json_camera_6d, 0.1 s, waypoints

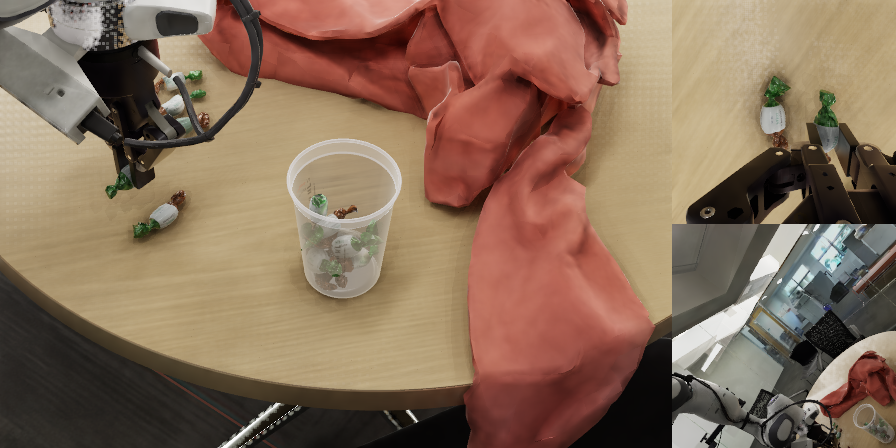R -182 -51 1015, 0 66 75, -74 -50 44, 18. Camera 768, 1 -66 -75
{"arm": {"position": [-0.182, -0.051, 1.015], "rotation": [-0.673, 0.552, -0.493, -0.740, -0.505, 0.445], "gripper": 0.018}}

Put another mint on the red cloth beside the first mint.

{"arm": {"position": [-0.185, -0.032, 1.029], "rotation": [-0.593, 0.601, -0.536, -0.805, -0.445, 0.392], "gripper": 0.000}}
